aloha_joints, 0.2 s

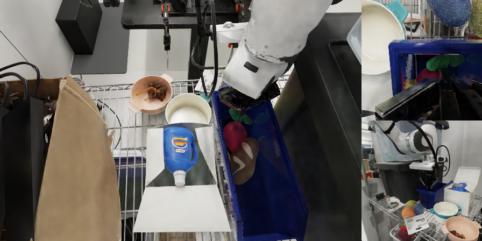R joints 13 52 -9 -77 10 130 -7, 737 82 121, 1 3 -100, -13 99 2, 0. Camera 994 -61 571, -45 0 -89, -1 100 1
[0.222, 0.906, -0.162, -1.348, 0.182, 2.263, -0.114, 0.00]

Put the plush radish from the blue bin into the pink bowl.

[0.227, 0.896, -0.166, -1.374, 0.178, 2.265, -0.109, 0.00]
